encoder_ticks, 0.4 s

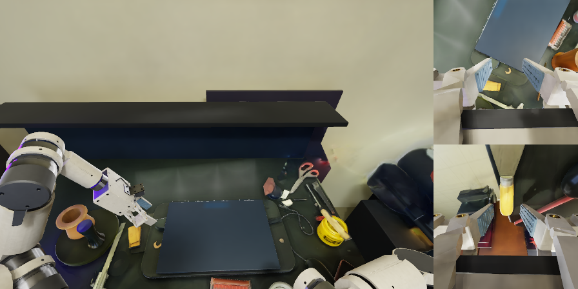R joints 158 -91 0 110 82 -133 -140, 235 -352 37, -11 -60 -79, 98 -19 0, 44. L joints -140 -100 132 -115 -33 124 -4, 479 188 182, 16 -35 -92, -89 -45 1, 50. Base. Camera 167 -1 676, 79 -2 -61, -2 -100 0
3849,1011,2047,3300,2985,535,459,44,451,911,3545,737,1674,3456,1999,50,0,0,2048

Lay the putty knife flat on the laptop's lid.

3840,1015,2024,3281,2955,557,433,0,451,911,3545,737,1674,3456,1999,50,0,0,2048
